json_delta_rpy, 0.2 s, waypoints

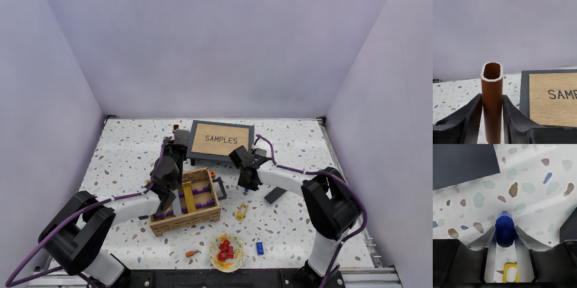R 346 -131 36, 49 -18 -85, -36 -93 -1, 22. L 420 146 244, 99 3 12, 5 -98 -20, 22. Camera -110 21 871, 62 -2 -78, -2 -100 2

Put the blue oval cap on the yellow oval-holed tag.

{"right": {"position": {"x": -2.1, "y": -0.2, "z": 3.0}, "rotation": {"roll": -0.1, "pitch": 0.1, "yaw": 0.0}, "grip": 0.00}, "left": {"position": {"x": 0.0, "y": 0.0, "z": -0.3}, "rotation": {"roll": 0.0, "pitch": 0.0, "yaw": 0.1}, "grip": 0.00}}
